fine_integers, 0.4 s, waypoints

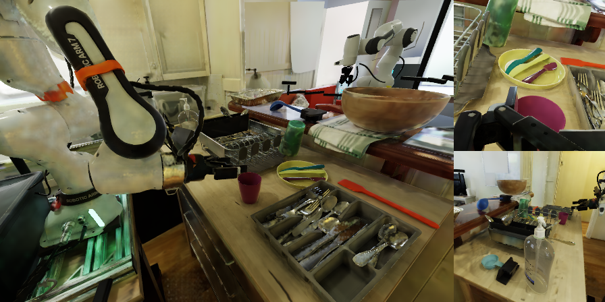R 419 -252 158, 97 -2 -22, 2 -98 18, 84. Camera 181 -646 425, 42 80 -44, 87 -49 -6
41922,-25250,15830,23572,1900,18715,8420

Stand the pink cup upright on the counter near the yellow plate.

41846,-24999,15617,23695,2068,18647,8378
